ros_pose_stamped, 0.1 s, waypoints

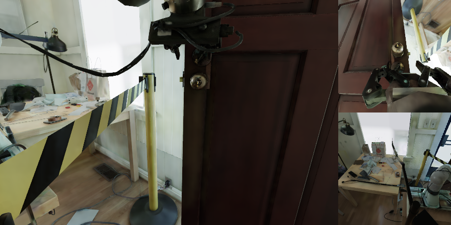R 443 -461 343, 73 26 -63, -32 95 1, 88. Camera -12 -705 325, 77 57 -28, 59 -81 -1
pose: {position: {x: 0.4425, y: -0.4611, z: 0.3433}, orientation: {x: -0.146, y: 0.892, z: 0.077, w: 0.421}}
gripper: {position: 0.0875}

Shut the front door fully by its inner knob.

pose: {position: {x: 0.4442, y: -0.4735, z: 0.3356}, orientation: {x: -0.134, y: 0.899, z: 0.065, w: 0.411}}
gripper: {position: 0.0876}
